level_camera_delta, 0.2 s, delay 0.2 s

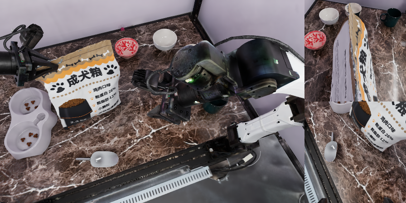R 10 436 207, -67 73 12, 16 0 99, 60. L -275 449 329, 71 59 38, 51 -7 -86, 11. Camera 790, 1 90 44, 100 -1 0

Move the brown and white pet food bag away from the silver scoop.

R500500500500500500501 L473492580505452500489
